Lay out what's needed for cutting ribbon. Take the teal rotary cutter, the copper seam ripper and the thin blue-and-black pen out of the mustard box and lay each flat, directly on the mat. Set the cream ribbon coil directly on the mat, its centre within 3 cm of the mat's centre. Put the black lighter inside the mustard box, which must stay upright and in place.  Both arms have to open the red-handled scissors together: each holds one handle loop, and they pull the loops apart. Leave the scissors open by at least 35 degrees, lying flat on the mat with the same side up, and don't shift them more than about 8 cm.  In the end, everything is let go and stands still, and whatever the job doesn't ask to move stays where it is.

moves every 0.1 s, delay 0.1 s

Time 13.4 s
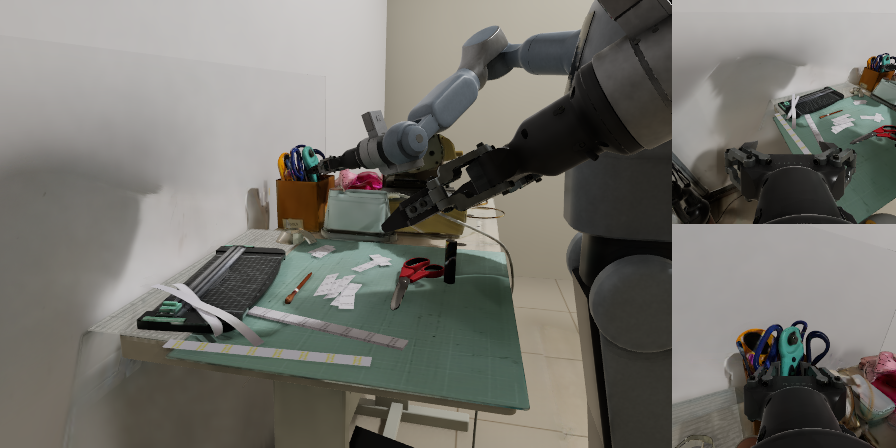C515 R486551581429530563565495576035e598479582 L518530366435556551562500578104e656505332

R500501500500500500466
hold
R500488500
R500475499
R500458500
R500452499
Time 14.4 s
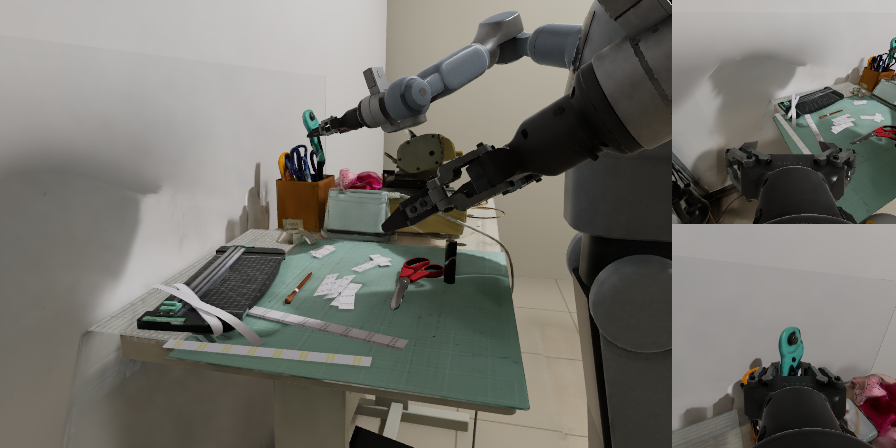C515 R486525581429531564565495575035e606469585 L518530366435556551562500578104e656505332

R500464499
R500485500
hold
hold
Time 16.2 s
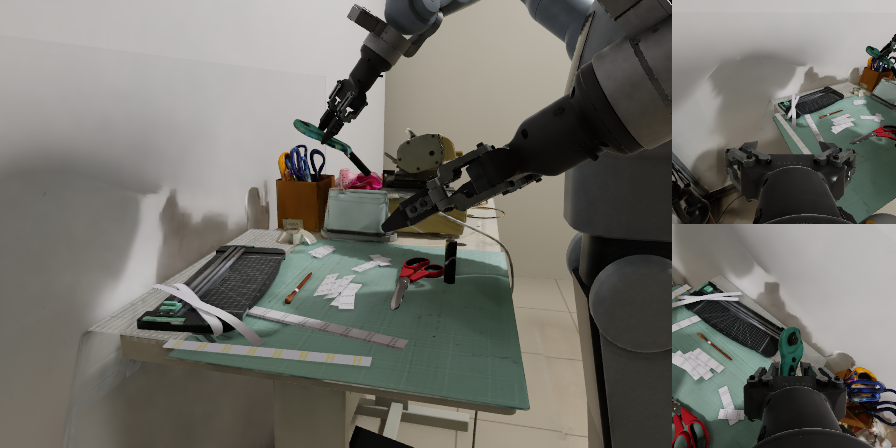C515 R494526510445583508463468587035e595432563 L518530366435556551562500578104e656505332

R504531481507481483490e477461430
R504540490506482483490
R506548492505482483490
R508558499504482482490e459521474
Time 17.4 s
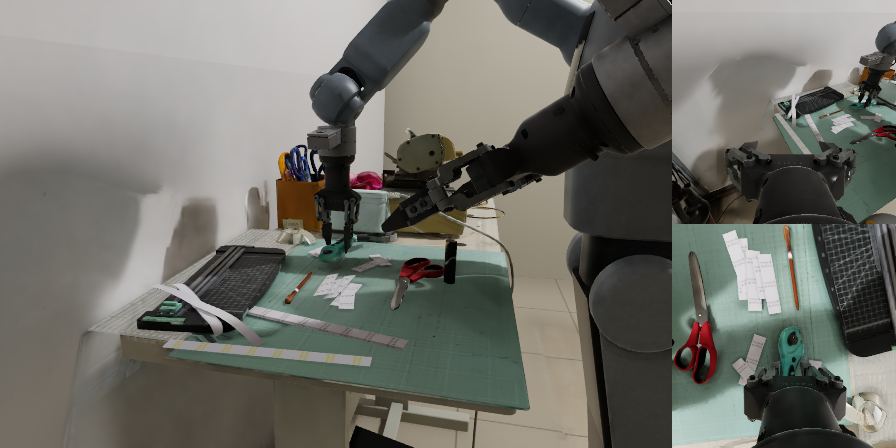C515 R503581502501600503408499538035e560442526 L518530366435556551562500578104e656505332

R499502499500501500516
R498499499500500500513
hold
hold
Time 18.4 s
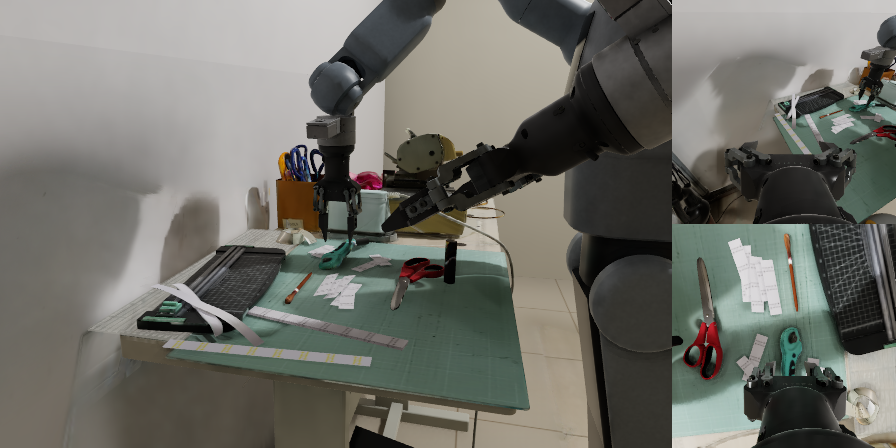C515 R503573501501600503408500539050e564438528 L518530366435556551562500578104e656505332

R539468481495504502500
R550473475493504503500
R559476472492504503496
R560476472493504503500e542466510
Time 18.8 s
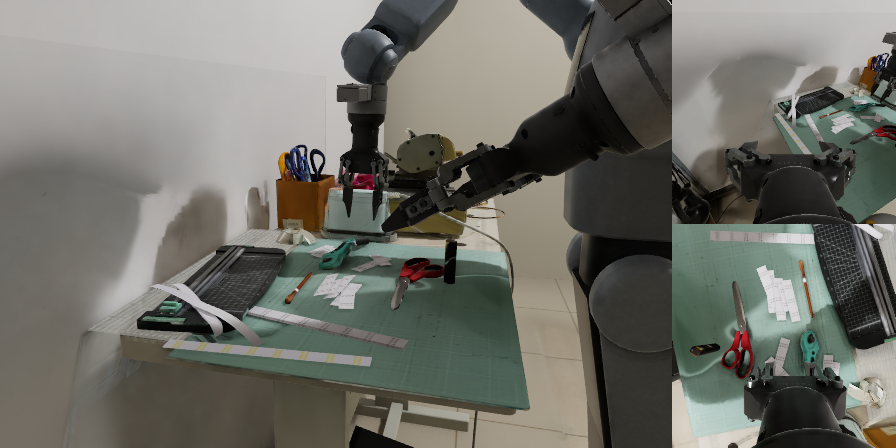C515 R517560494495600495411498545050e576425535 L518530366435556551562500578104e656505332

R560477472493504503495e543465500
R558477475494504503500
R555483478494504502500
R550488477494503503500
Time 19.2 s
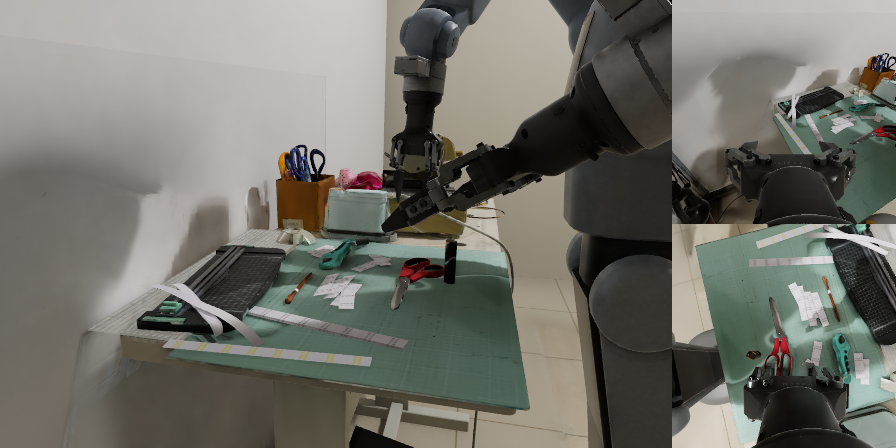C515 R539550482490598485414499552046e592414538 L518530366435556551562500578104e656505332

R544499481496502502500e522483490
R539506483497501501500e511486484
R522507494
R510503499
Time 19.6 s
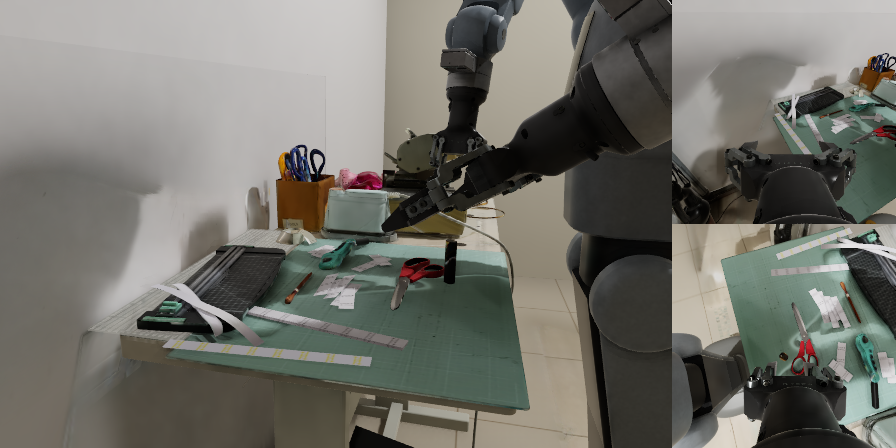C515 R554550475486597479416500555046e600409537 L518530366435556551562500578104e656505332

hold
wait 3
R499513497500507500500
R498527493500514500500
R502535492501515499500
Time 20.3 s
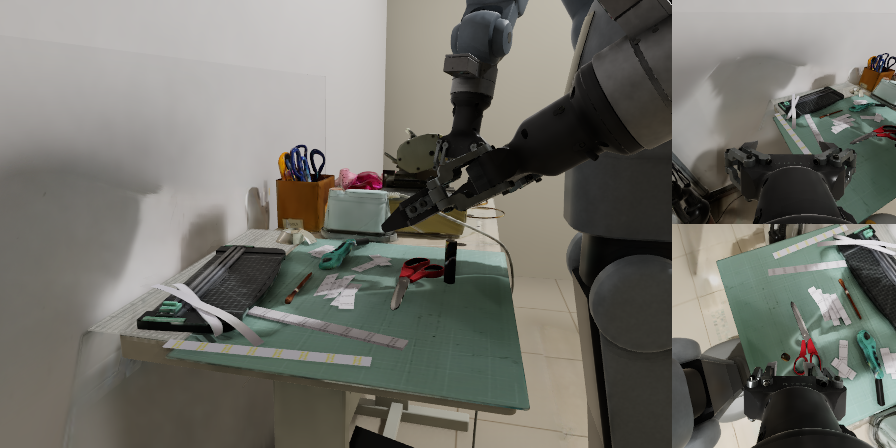C515 R554553474484597480421499561046e597410535 L518530366435556551562500578104e656505332

R502535493501515499500e456531504
R501529494500509499500e461536518
R502524492498503498500
R498516495
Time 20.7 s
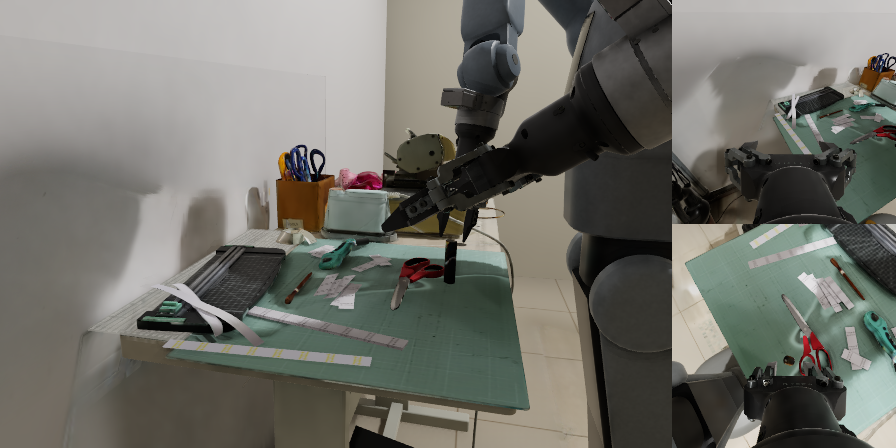C515 R554566471481597484432499573046e582420535 L518530366435556551562500578104e656505332

R498511499e486522515
R498505500500500500460e492521522
R500502498499500499460
R500500499500500500466
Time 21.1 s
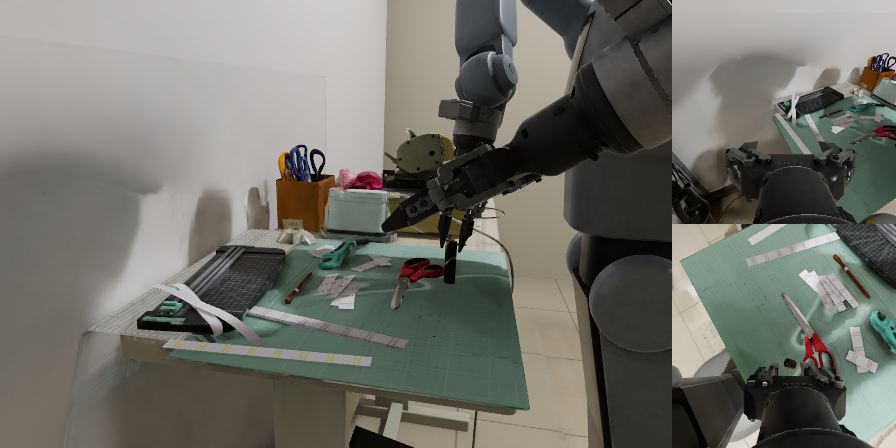C515 R554569471482597484432499573029e577427539 L518530366435556551562500578104e656505332

R499500500500500500478e499505505
R500500500500500500478e499505505
R500501500500500500478
hold
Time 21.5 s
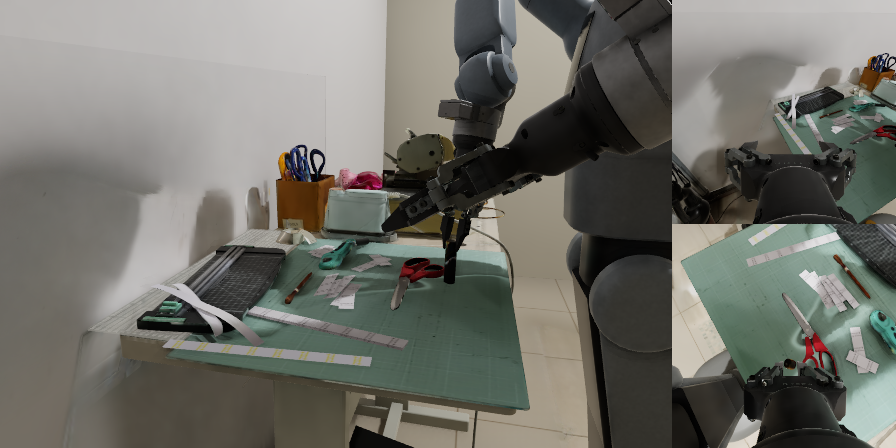C515 R553569471482597484432499573023e578427541 L518530366435556551562500578104e656505332

R499483501
R498466503
R486461520500506501490
R478466536501511501490
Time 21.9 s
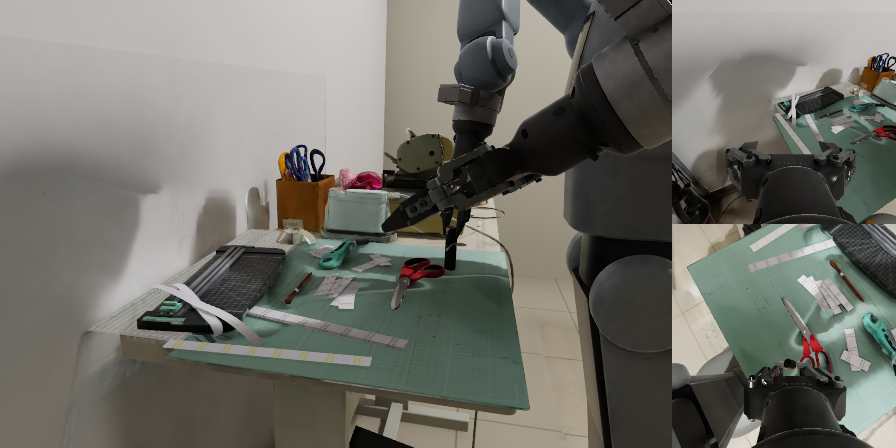C515 R553561472482597484433500574023e584423544 L518530366435556551562500578104e656505332

R471470550501514502490
R468471554501516503490
R467472557501517502490e541485509
R467471557501516502490e536482499
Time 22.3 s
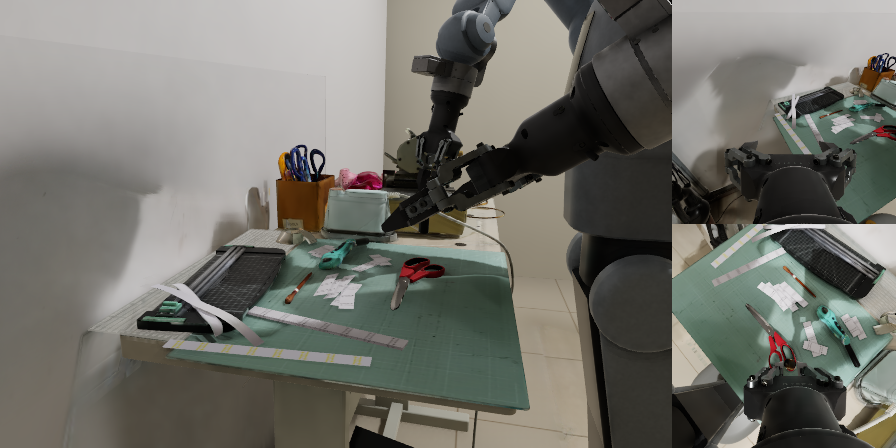C515 R543549491478597489448498586023e601419554 L518530366435556551562500578104e656505332

R465472560502516502490
R466474559502517502490
R465478559501517502490e513491493
R465481560501516502490e506489488
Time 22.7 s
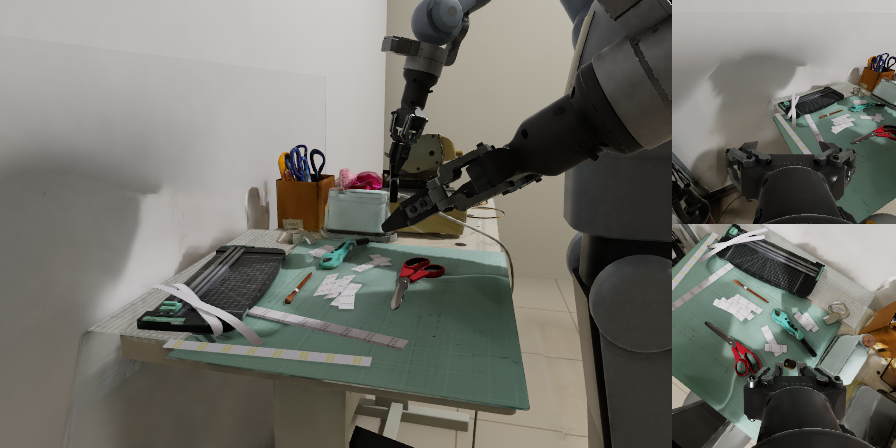C515 R530539514475597496469496595023e611415554 L518530366435556551562500578104e656505332

R465484563502516502490
R465487562502516502490
R466493562501516502490e484498490
R466497564501516502490e478498486
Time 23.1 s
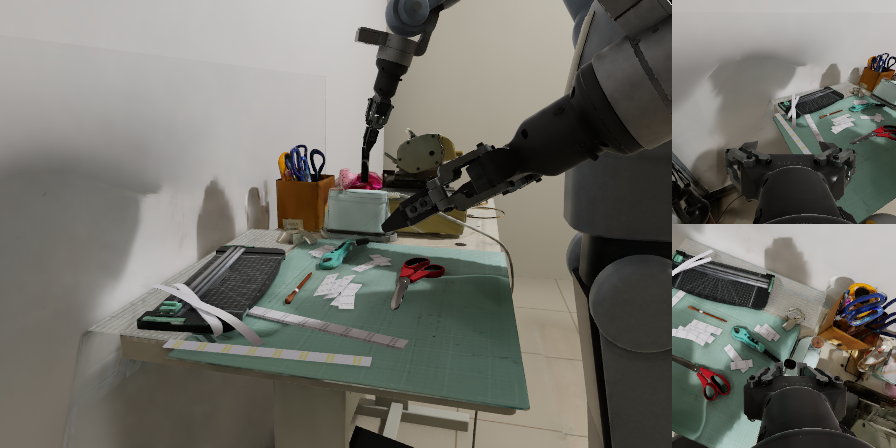C515 R516534537472596503490494599023e610413551 L518530366435556551562500578104e656505332

R466499566502516501490
R465501565502517501490
R465502564502516501490
R466502564502515502490
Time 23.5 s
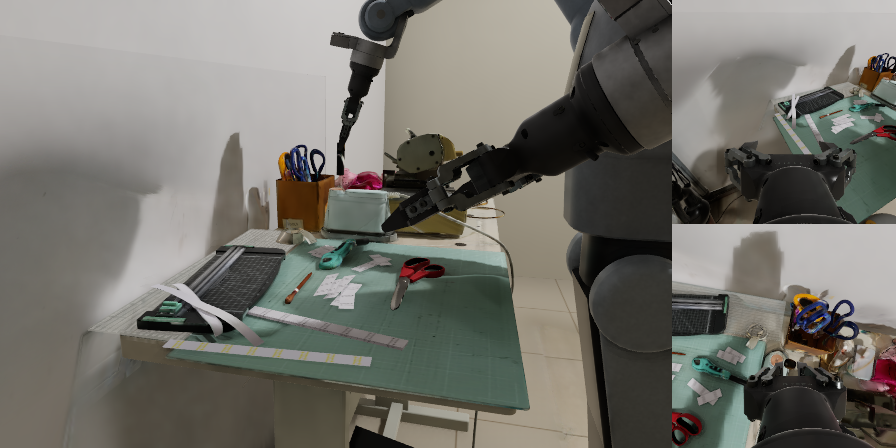C515 R503534562472595511513492599023e600415547 L518530366435556551562500578104e656505332

R473501554502510501490
R481501542501505500490e465510475
R490499523
R498500512
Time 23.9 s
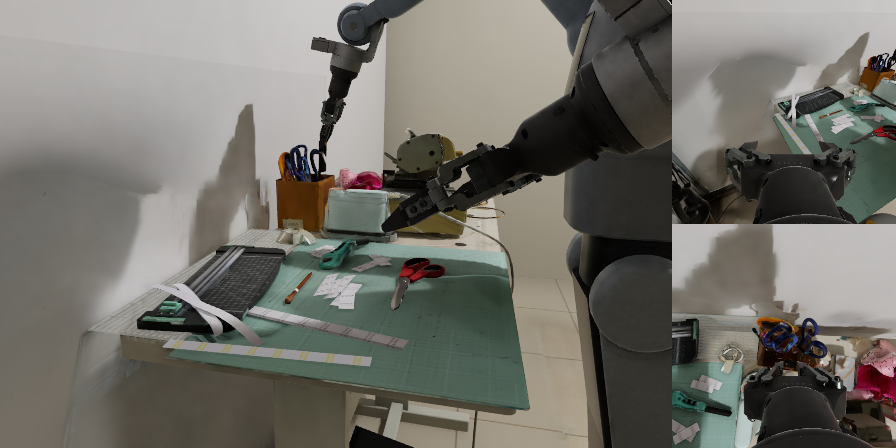C515 R493534579473595515524492597023e586418538 L518530366435556551562500578104e656505332

hold
R501502501
hold
hold
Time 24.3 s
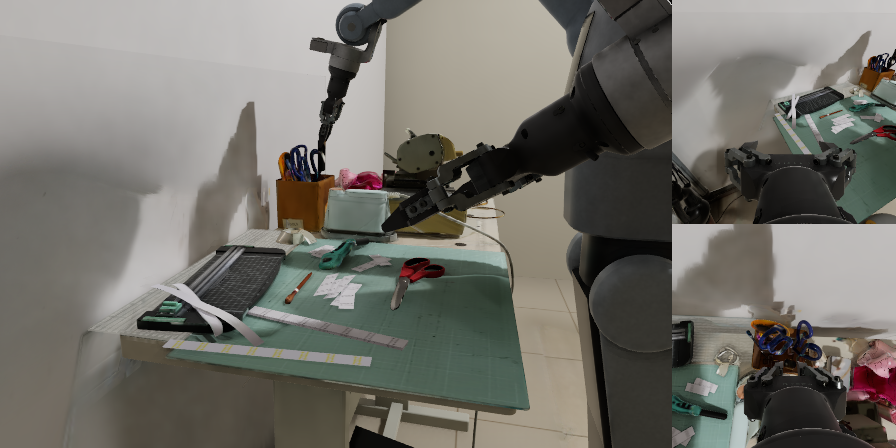C515 R492534581473595516524491597023e584419538 L518530366435556551562500578104e656505332

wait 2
R500516501500502499490
R499531502500503499490
R500541502500503498490e489521518
R499540502500503498490e492523524
R496537499499503499490
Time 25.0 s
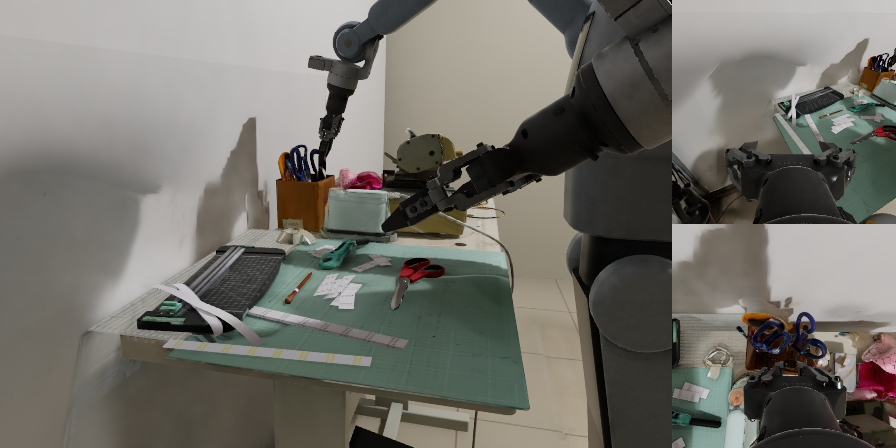C515 R493546582476595517528490595023e580425541 L518530366435556551562500578104e656505332

R495534499499502499490
R496531501499502499490e492523516
R496530501500503500490e495524520
R496526500499503500490
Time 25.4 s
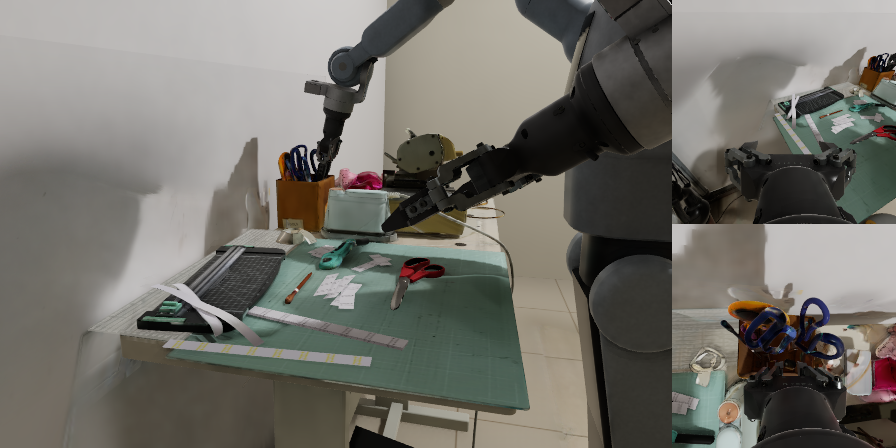C515 R492560583478596517532490594023e576433547 L518530366435556551562500578104e656505332

R496523498499502500490
R496511500500501500514
R498503499500500500508e505507513
R497498498500500500506e507504513
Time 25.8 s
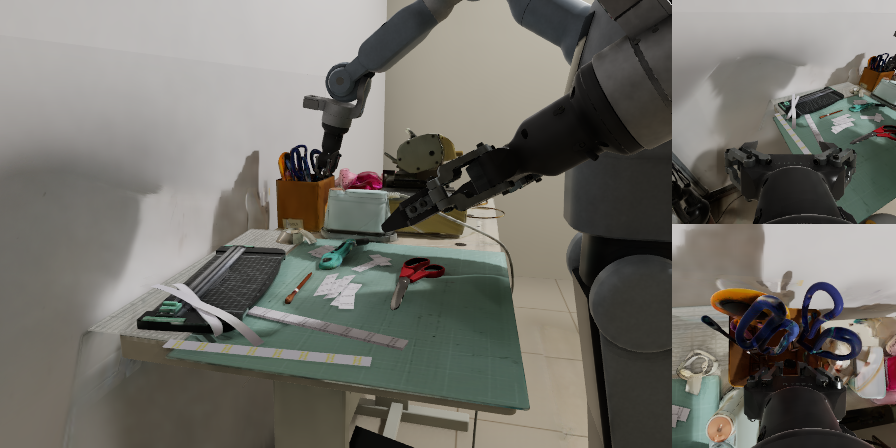C515 R491567583479596518535491593027e575439550 L518530366435556551562500578104e656505332

R498500498
R498499498
hold
hold
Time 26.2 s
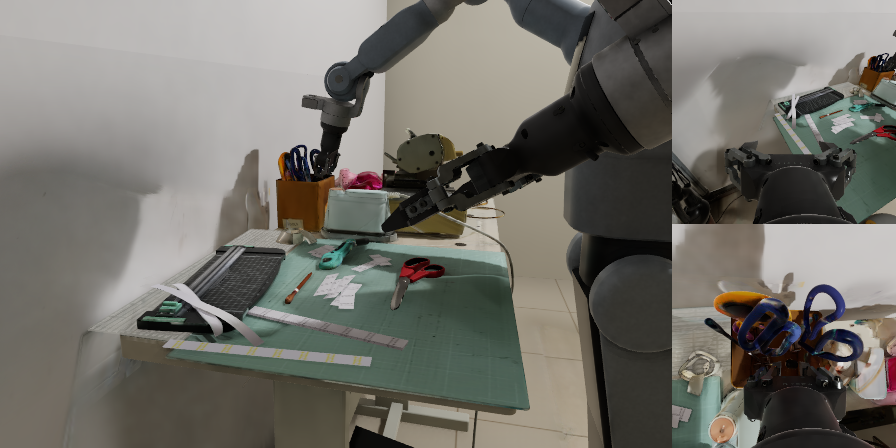C515 R491567583479596517535491593030e576440553 L518530366435556551562500578104e656505332

hold
R502485498
R505470495
R505455493
R508450493e516464480
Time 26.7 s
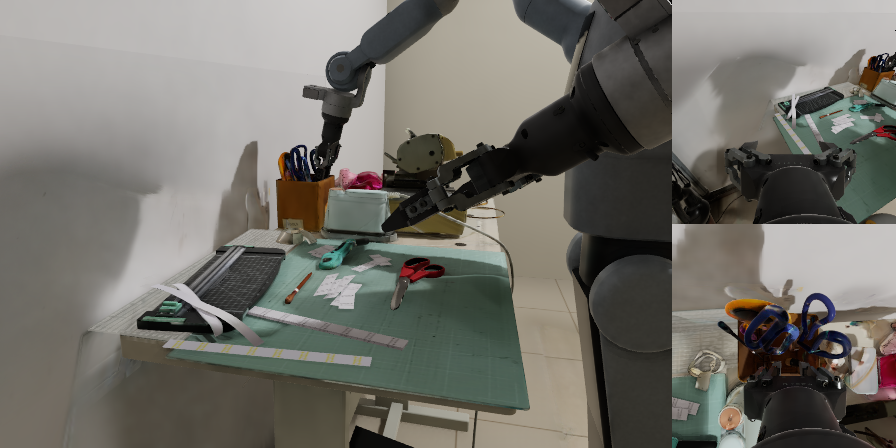C515 R492559582479596517535491593030e580435552 L518530366435556551562500578104e656505332

R506457488505501506500e521462479
R505466484512502511500e533470498
R507484468513503515500
R504491461516502518500
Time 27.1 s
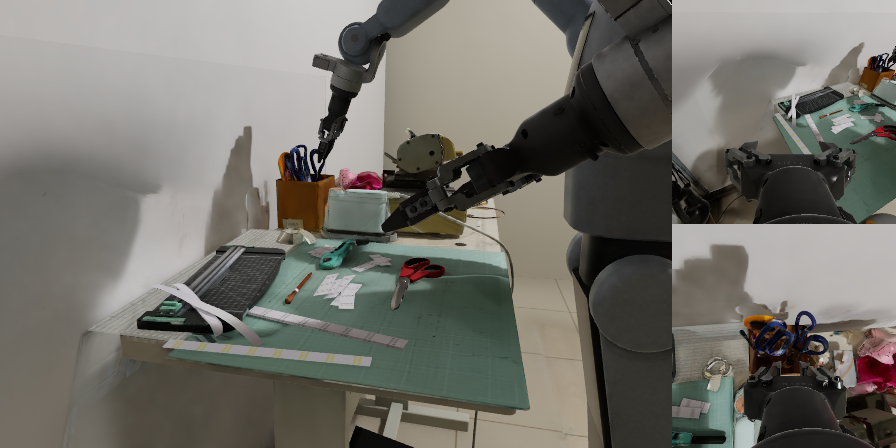C515 R492542578468590530540484590030e588423547 L518530366435556551562500578104e656505332

R503498459517502518500e502497499
R501500462517502518500e486508496
R494504464517502519494
R490505468518503519494
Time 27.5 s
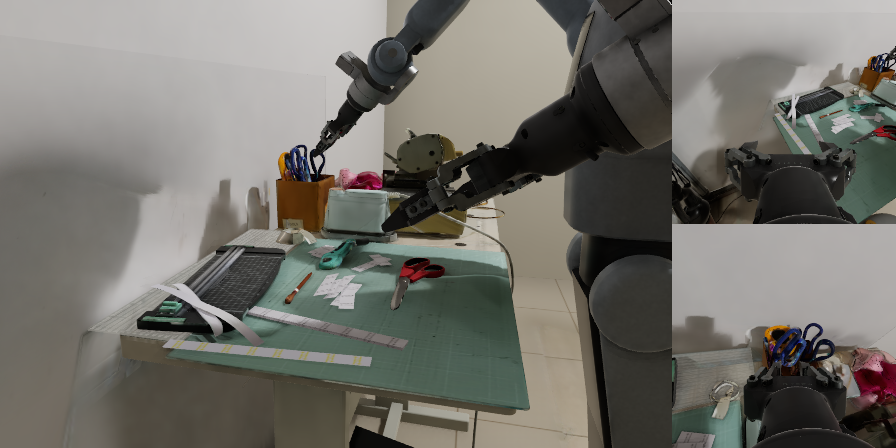C515 R490538566446565553551475582030e587422545 L518530366435556551562500578104e656505332

R486507470518503518491e445536471
R483506473518503518494e446546470
R483512488510502511495
R482514501504500504500
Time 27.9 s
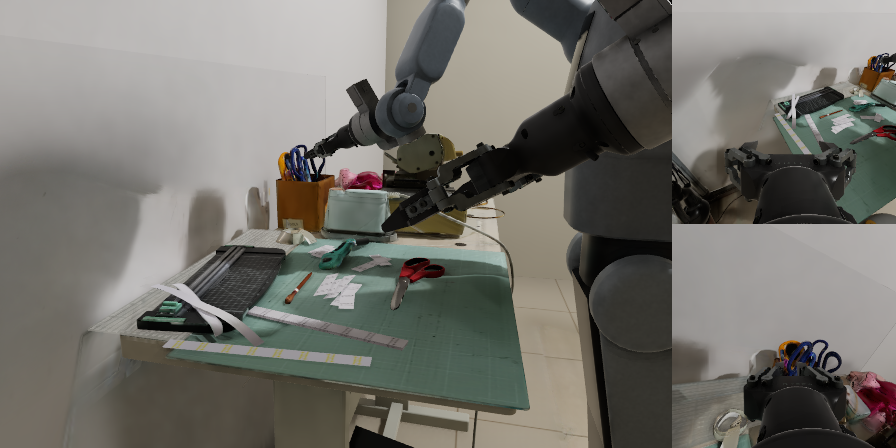C515 R484539556436534568562470573021e568434533 L518530366435556551562500578104e656505332

R489505510502501502500e494516510
R496502503e498510510
R500502500
hold
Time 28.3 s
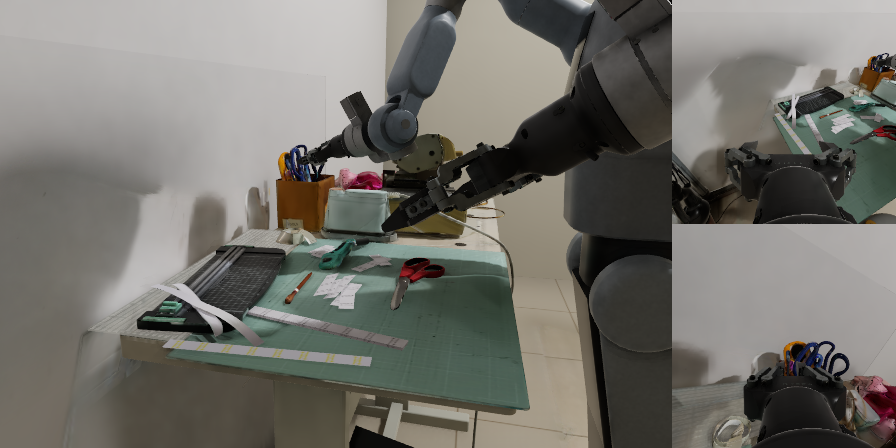C515 R480541557435530570563470572020e564440533 L518530366435556551562500578104e656505332

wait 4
R491505509
R482509518
R482509522e501522526
R485506519e503522529
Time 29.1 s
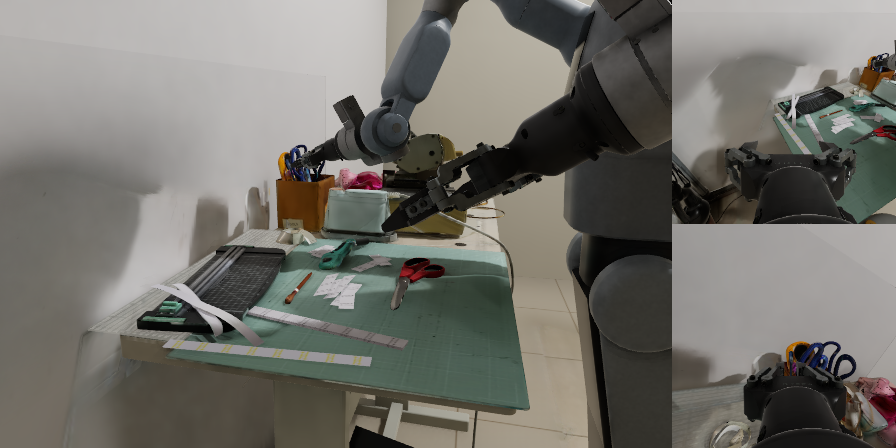C515 R476543561435531569562470572020e563443536 L518530366435556551562500578104e656505332

R492506513
R494503506
R497501502500500500481
R499500501500500500481e504508513
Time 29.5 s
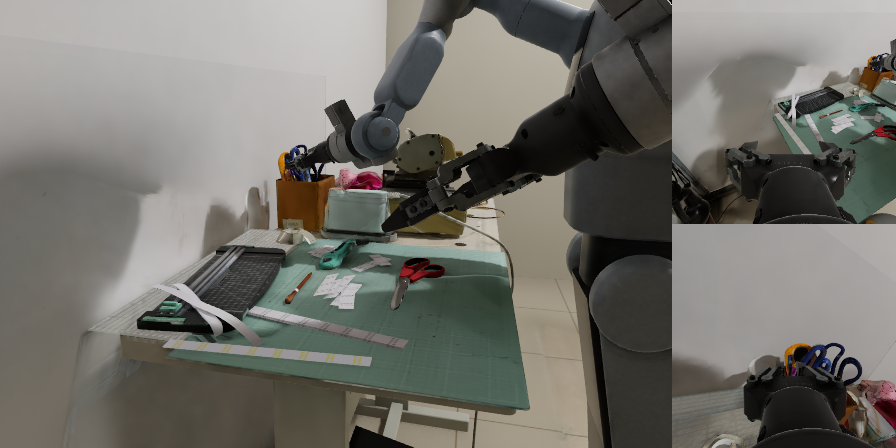C515 R472545565435531570563470572016e564448543 L518530366435556551562500578104e656505332

R499500500500500500488e504508513
hold
hold
hold
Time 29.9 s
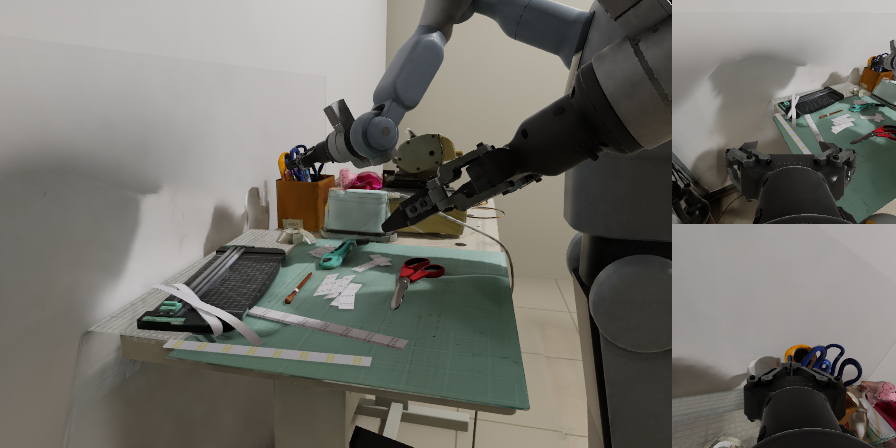C515 R472545565435530570563470571004e565449545 L518530366435556551562500578104e656505332

hold
R501489498
R501476497
R500458498
R499450499
R499444500e526471510
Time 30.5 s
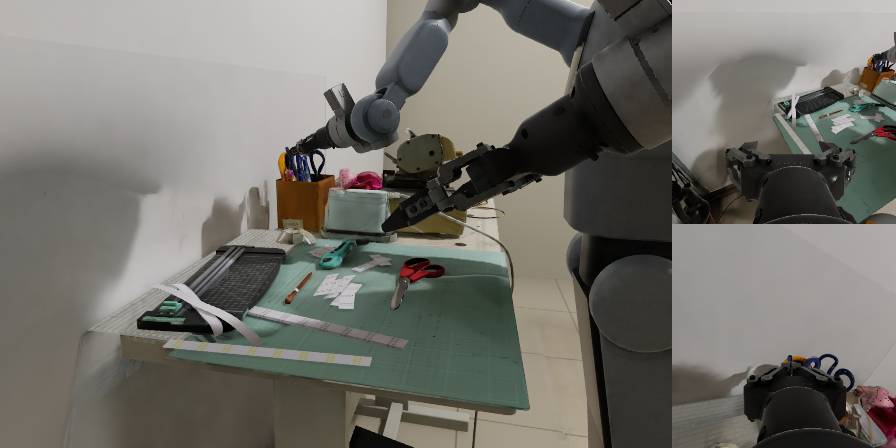C515 R472535565435531570563469572004e569443546 L518530366435556551562500578104e656505332

R499442499e527471509
R500441500
R499441499
R500463500
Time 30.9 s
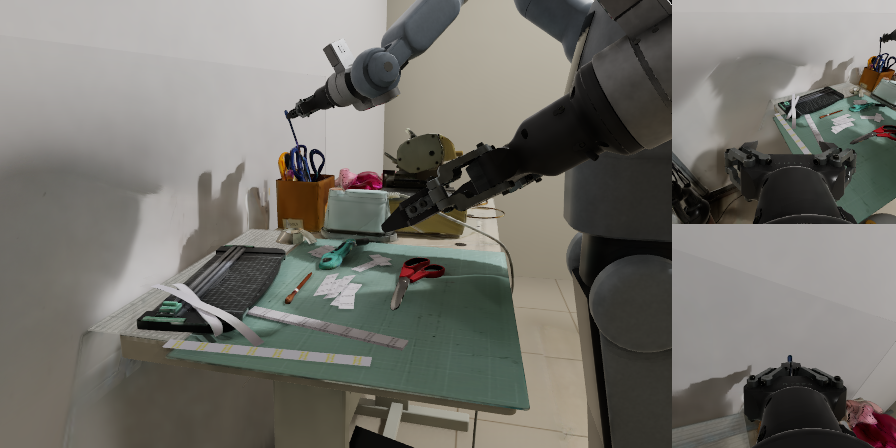C515 R472513565436531570563469572004e579432549 L518530366435556551562500578104e656505332

R500485500
hold
hold
hold
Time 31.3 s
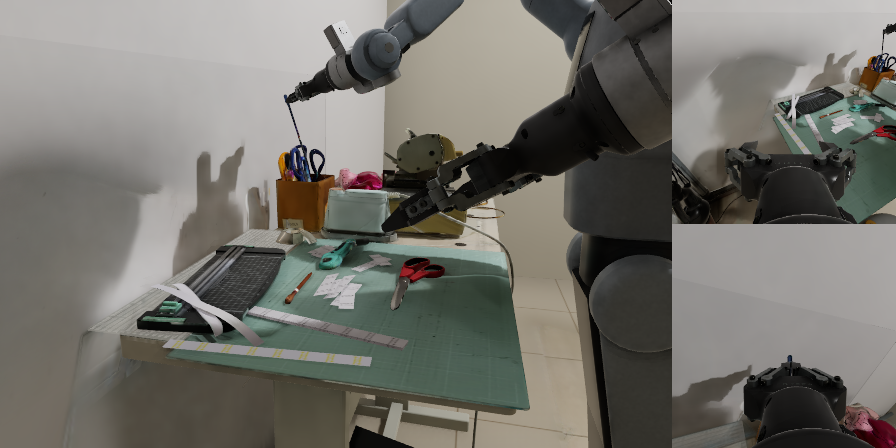C515 R472507564435531570563470572004e583428549 L518530366435556551562500578104e656505332

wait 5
R501502473501488493497
R502504446501476485497
R505504434501472483497
R505503435501472484497
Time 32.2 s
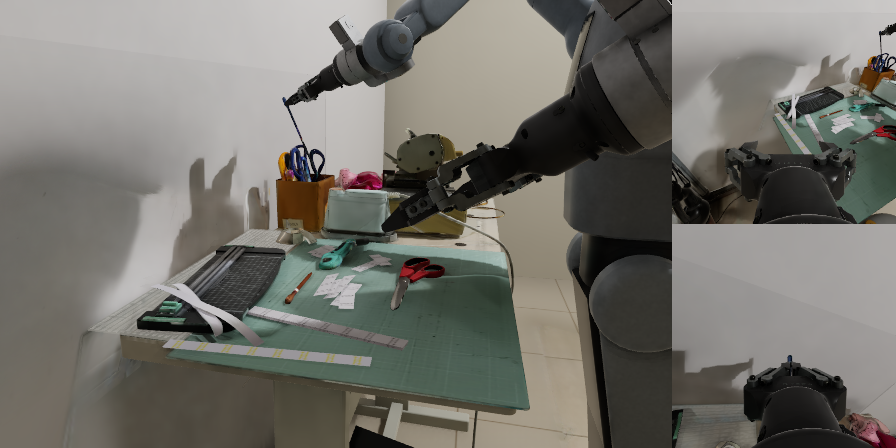C515 R472508551427540555541461583004e588425550 L518530366435556551562500578104e656505332

R505505435501472483497
R505503436501473483497e516493505
R505505437501473484497e509497504
R504507439500473484497
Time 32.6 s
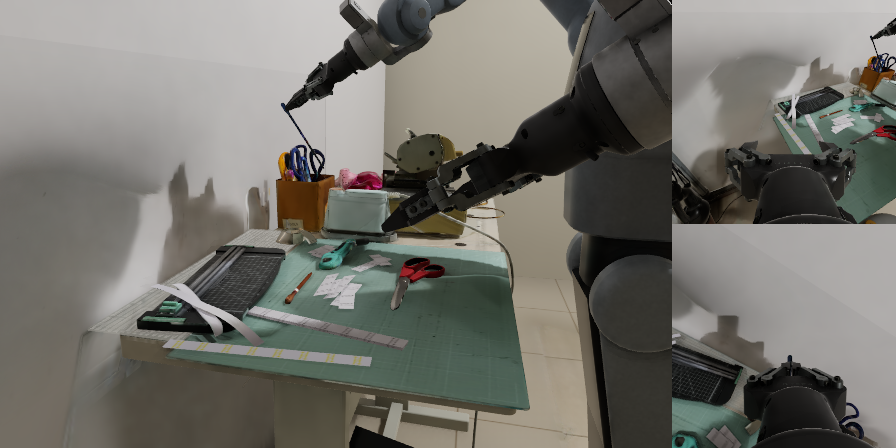C515 R475511524423559524494455589004e595420551 L518530366435556551562500578104e656505332

R503511443500474484497
R501514446500474484497
R501523449501474484497e480496475
R501528452501475484497e474497468
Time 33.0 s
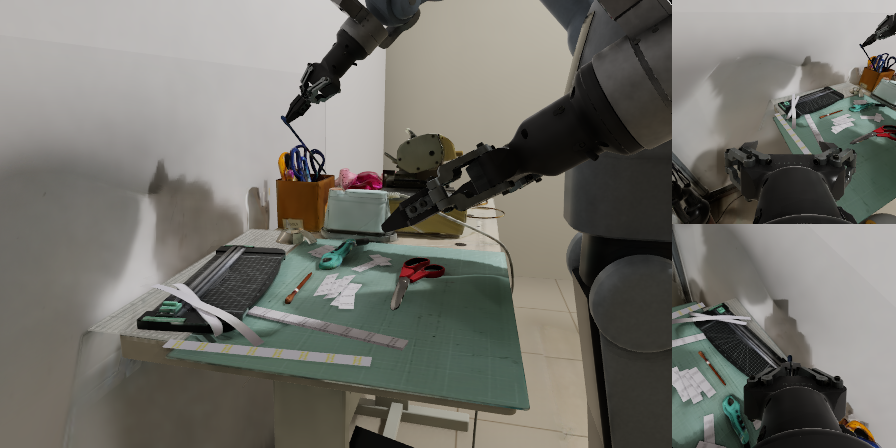C515 R477517499436577495449462577004e592420548 L518530366435556551562500578104e656505332

R500536458502475485497
R499543463501476485497
R500554467500476484497
R499559469501476484497
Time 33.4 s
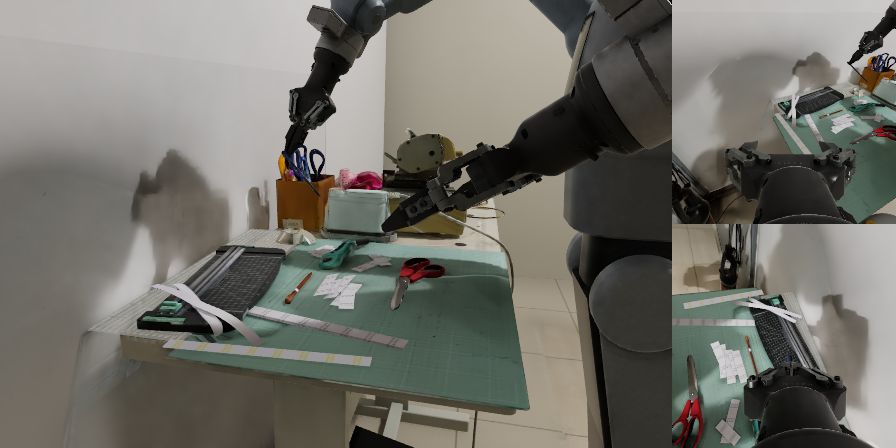C515 R480533481461589477417477550004e578425537 L518530366435556551562500578104e656505332

R498563473501477485497
R497562471501477486497e451563476
R496557479501484490497e462563487
R495549480498491494497
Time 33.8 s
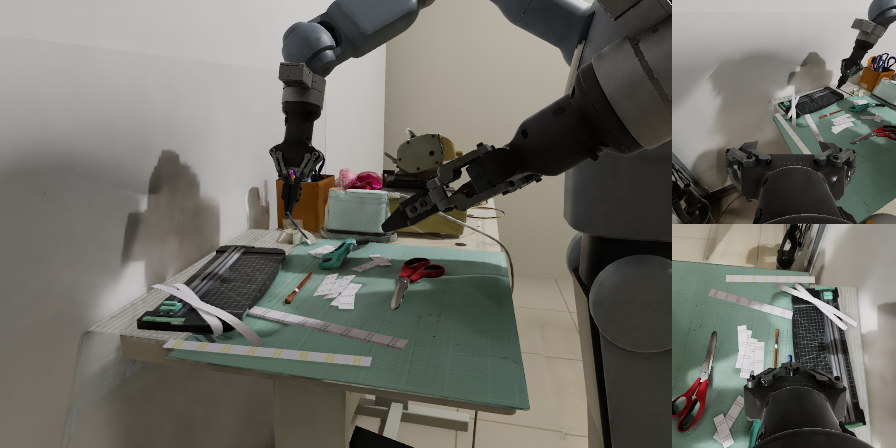C515 R481558470490595471402496519004e560443527 L518530366435556551562500578104e656505332

R496542486499496497497
R496539490e488539501
R498534493e492537508
R500530491
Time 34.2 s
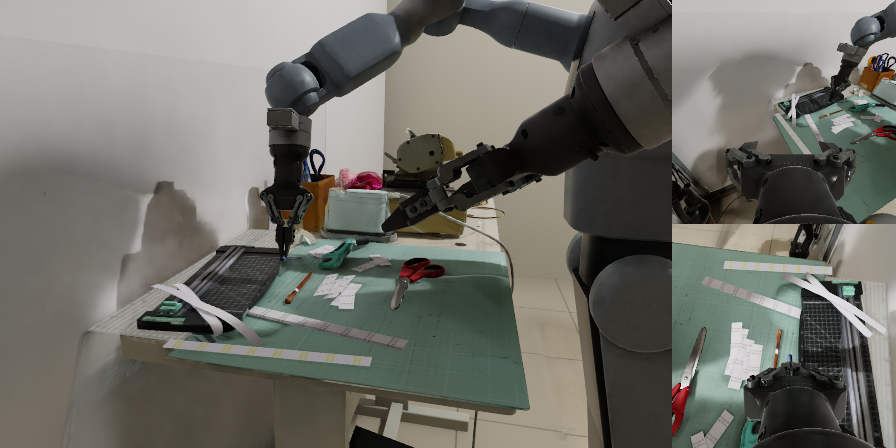C515 R479575464496595470401499513004e553460524 L518530366435556551562500578104e656505332

R500523494
R500519496
R500510499500500500519e499516507
R500504500500500500519e501514510
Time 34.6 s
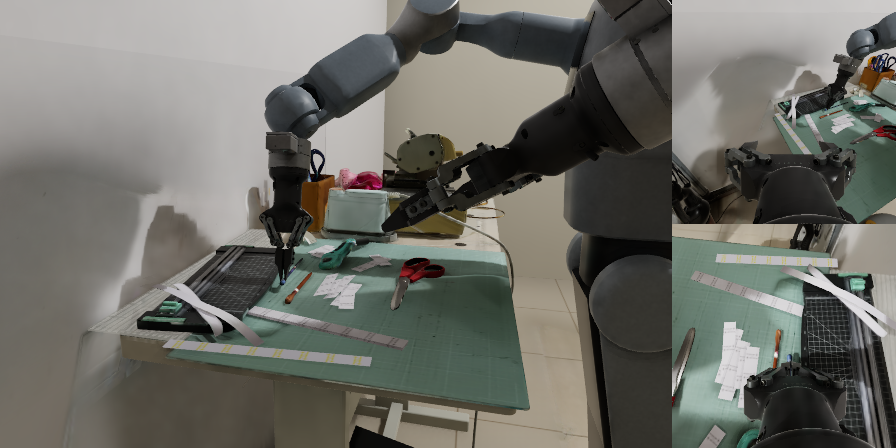C515 R479583463496595470401499513005e551468524 L518530366435556551562500578104e656505332

R501500498499501500516
R501500498499500500505
hold
hold
